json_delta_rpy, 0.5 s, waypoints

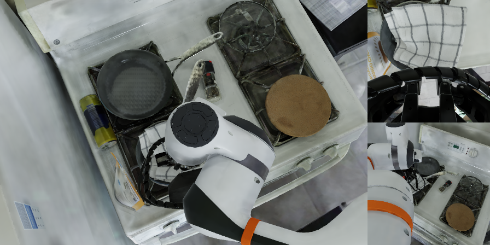R 492 306 213, 4 2 -100, -22 -97 -3, 26. Camera 352 383 1108, 23 -12 -96, -47 -88 0

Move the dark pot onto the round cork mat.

{"arm": {"position": {"x": 70.6, "y": 99.3, "z": -49.7}, "rotation": {"roll": -0.4, "pitch": 2.5, "yaw": -1.4}, "grip": 0.20}}
